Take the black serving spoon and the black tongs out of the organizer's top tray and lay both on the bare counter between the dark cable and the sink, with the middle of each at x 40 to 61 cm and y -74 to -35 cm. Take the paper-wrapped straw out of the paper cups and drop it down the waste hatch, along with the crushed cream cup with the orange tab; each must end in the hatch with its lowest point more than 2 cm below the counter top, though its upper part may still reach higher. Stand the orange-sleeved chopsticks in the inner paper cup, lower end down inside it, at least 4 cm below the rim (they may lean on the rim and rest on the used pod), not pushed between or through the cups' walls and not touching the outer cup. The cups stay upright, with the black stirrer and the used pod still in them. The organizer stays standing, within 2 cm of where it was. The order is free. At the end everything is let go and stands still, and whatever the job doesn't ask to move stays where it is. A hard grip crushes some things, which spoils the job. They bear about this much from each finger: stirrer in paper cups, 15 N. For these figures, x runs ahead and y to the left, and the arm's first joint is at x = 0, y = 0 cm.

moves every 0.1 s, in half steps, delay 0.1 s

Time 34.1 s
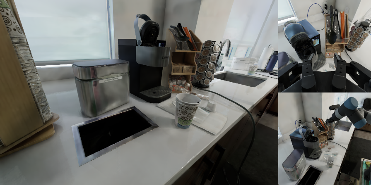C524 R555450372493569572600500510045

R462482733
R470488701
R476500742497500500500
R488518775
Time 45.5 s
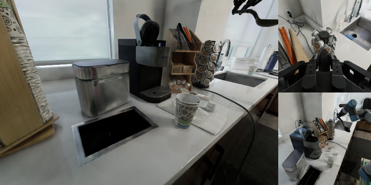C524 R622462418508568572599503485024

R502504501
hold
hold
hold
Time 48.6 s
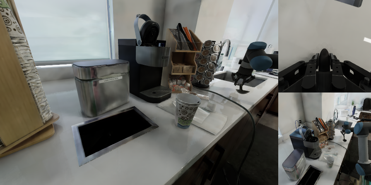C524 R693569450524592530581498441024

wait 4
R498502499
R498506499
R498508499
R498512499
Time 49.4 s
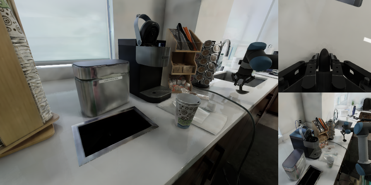C524 R693569450524592530581498441024

R498514499
R498514499
R498514499
R497514497
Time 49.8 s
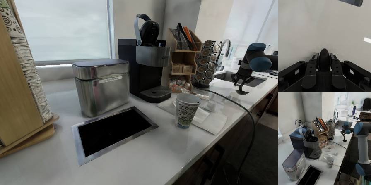C524 R693570450524592531581498441024

R497514497
R497514497
R497514497
R498512496
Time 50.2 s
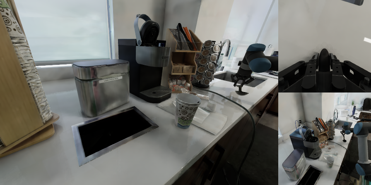C524 R693571450525592531581498441024

R498512496
R498512496
R497512497
R497514497
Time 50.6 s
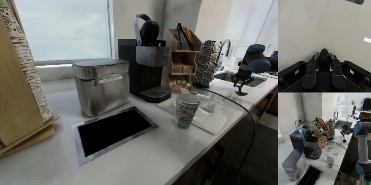C524 R693572450525592531581498441024

R497512497
R497510497
R497508497
R497506497
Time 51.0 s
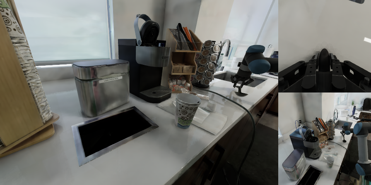C524 R693573450525592531581498441024

R497506497
R498504499
hold
hold
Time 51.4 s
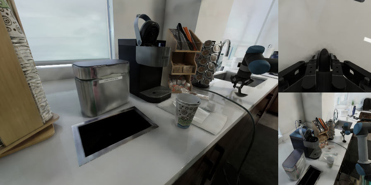C524 R693574450524592530581498441024

R500498500500500500514
R500498500500500500510
R500498500500500500510
R500498500500500500510
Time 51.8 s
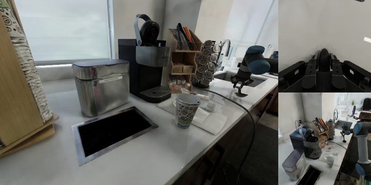C524 R693574450524592530581498441026

R500498500500500500506
hold
R500484500
R500472500
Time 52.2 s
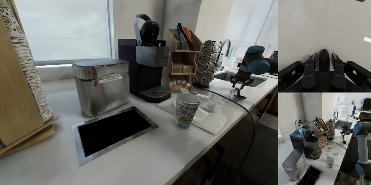C524 R693574450524592530581498441034

R500460500
R500450503
R500456503
R500466503
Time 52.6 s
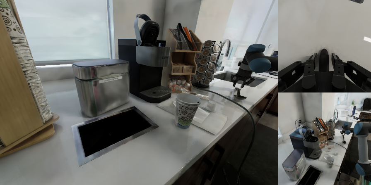C524 R693571450524592529581498441034

R500476503
R500482503
R502486501
R502488501
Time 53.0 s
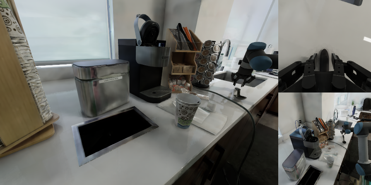C524 R693569450524593529581498441034

R502488501
R502492501
R502494501
hold
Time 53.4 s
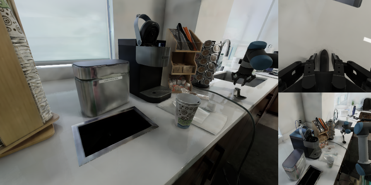C524 R693568450524592530581498441034

hold
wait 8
R487488500500498500500
R453446501504492501500
R397382497512484502500
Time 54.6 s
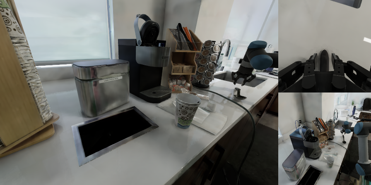C524 R693567450524592530581498441034

R331308487520472503500
R348328486517476504500
R300282465523468506500
R346334469517474504500
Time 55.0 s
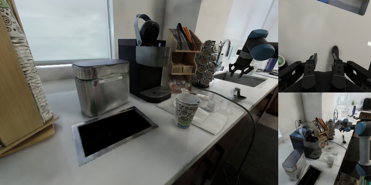C524 R681552450521591536584502447034

R297288440523466506500
R342338448519472505500
R291292412525464507500
R337340426518472507500
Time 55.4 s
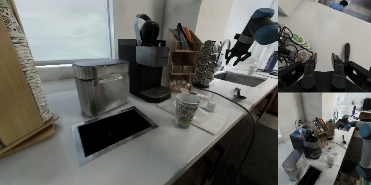C524 R660529445515587546590507457034

R295304385522464508500
R342350407518472507500
R309322367522464508500
R354368394518472507500
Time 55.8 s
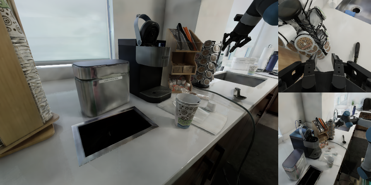C524 R638508435506583555595513470034

R334350362519468508500
R330348341522466508500
R364382368518472507500
R376392367516474505500
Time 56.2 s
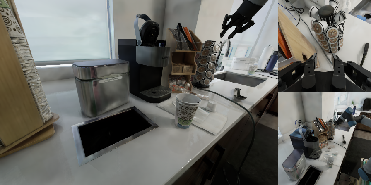C524 R616487419495578563597519485034

R406420394512478504500
R435446425507484503500
R458468451506490502500
R476484473502494501500
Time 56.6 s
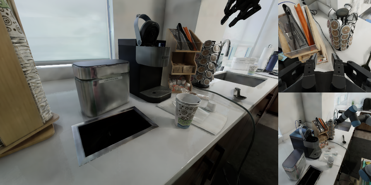C524 R605476406487574566598521495034

R486494486
R493498492
R495500496
R497500497
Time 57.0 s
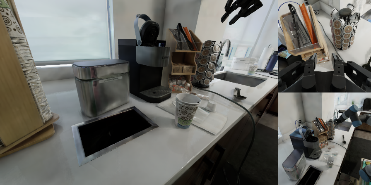C524 R603475403486574566598521497034

hold
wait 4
R498496509
R488486531501498496500
R473474566501494493500
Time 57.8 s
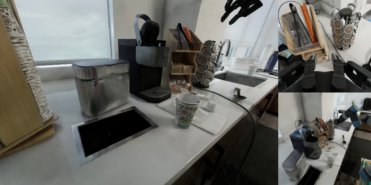C524 R602475403486574566598521498034

R455462607502488488500
R432456646503484484500
R411458675503482480500
R389466693505480478500
